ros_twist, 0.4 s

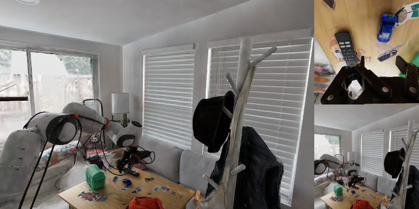R 614 182 69, 0 33 -94, -100 -6 -2, 70. Camera -58 -730 650, 72 68 -14, 69 -72 3

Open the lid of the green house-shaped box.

twist: {linear: {x: -0.116, y: -0.048, z: 0.020}, angular: {x: 0.45, y: 0.00, z: -0.12}}
gripper: {position: 0.079}
